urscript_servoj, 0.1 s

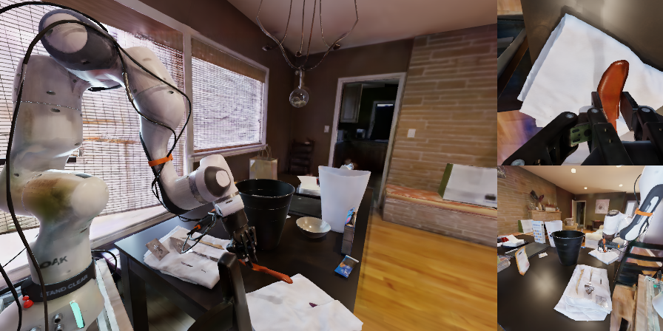R joints 37 8 -67 -151 -61 167 104, 408 -250 134, 13 -43 -89, 96 27 1, 26. Camera 8 -625 549, 69 69 -20, 71 -70 3
servoj([0.6425, 0.1377, -1.1763, -2.6290, -1.0669, 2.9116, 1.8082])
rq_move(181)

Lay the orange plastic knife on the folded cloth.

servoj([0.4243, 0.5641, -1.0687, -2.4966, -0.9890, 3.2242, 1.8680])
rq_move(254)
